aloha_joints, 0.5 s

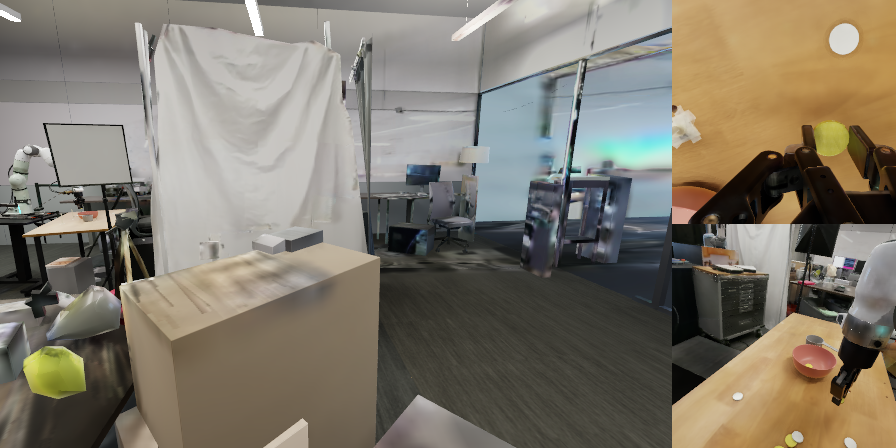R joints 28 17 -19 -138 9 154 2, 491 71 93, 0 -1 -100, 0 100 -1, 27. Camera 2899 -3476 615, 7 98 -20, 100 -7 0
[0.490, 0.289, -0.325, -2.411, 0.161, 2.687, 0.035, 0.33]

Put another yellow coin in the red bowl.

[0.343, 0.413, -0.342, -2.149, 0.208, 2.545, -0.149, 0.00]
